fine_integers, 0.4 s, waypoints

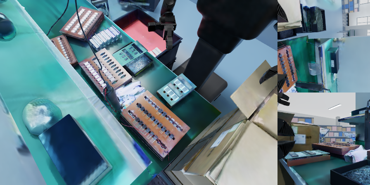R 239 -140 104, 67 74 -1, -1 -1 -100, 9. L 371 328 355, 92 -27 -27, -28 -96 -1, 94. Camera 780 220 757, -30 -35 -89, -75 66 -1
23938,-14007,10382,-15018,5761,-5685,881,37118,32839,35540,23496,-3456,17896,9440

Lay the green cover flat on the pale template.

24682,-23559,7016,-15277,5451,-5363,1076,37118,32840,35540,23496,-3456,17896,9440
